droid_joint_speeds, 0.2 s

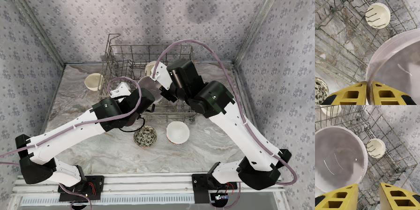R joints 45 79 102 -60 16 -23, 290 -84 380, 73 35 -59, 65 -61 45, 23. L joints -62 88 90 -53 -35 -90, 274 16 287, 75 -16 -64, 39 -68 63, 4. Camera -119 -48 902, 51 0 -86, -2 -100 -1

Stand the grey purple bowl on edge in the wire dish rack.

[0.00, 0.17, -0.12, 0.30, 0.07, -0.03, 0.63, 0.00, 0.00, 0.00, 0.00, 0.00, 0.00, 1.00]
